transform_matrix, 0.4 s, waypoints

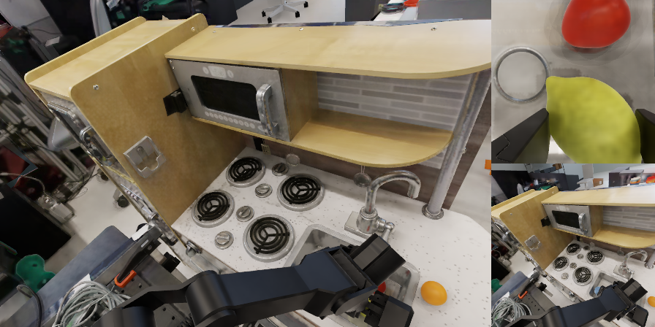R 542 -216 3, 36 -6 -93, 1 -100 6, 37. Camera 324 -282 618, 46 59 -67, 62 -75 -23
matrix: 0.934 0.014 0.358 0.542 0.036 -0.998 -0.056 -0.216 0.356 0.065 -0.932 0.003; gripper: 0.037

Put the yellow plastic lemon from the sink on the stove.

matrix: 0.933 0.014 0.358 0.545 0.037 -0.998 -0.056 -0.179 0.357 0.065 -0.932 0.081; gripper: 0.000
